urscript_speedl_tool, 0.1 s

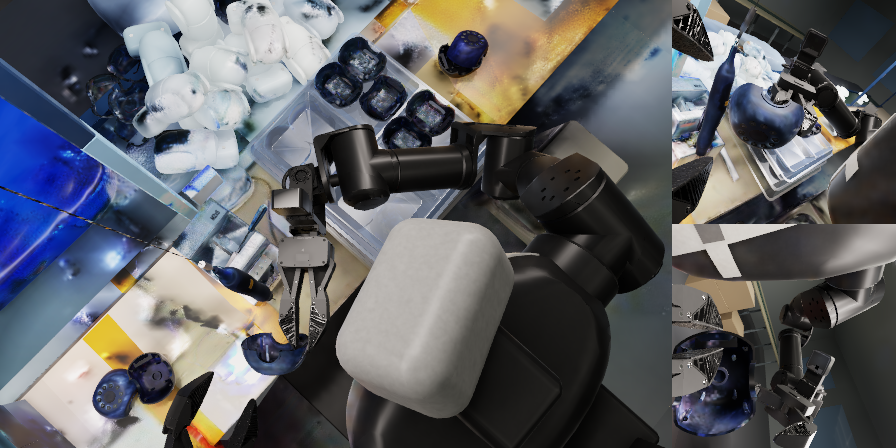R -50 778 -42, -2 -8 -100, -98 19 1, 17. L -152 780 -98, 34 37 86, 52 69 -50, 92. Camera 1112, 0 98 18, 100 0 0

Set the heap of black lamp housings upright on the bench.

speedl(in_tool([-0.118, -0.018, 0.024, 0.05, -0.79, -0.53]), a=5) # right
rq_move(255) # right
speedl(in_tool([-0.050, 0.039, 0.051, -0.75, -0.17, -0.36]), a=5) # left
rq_move(1) # left
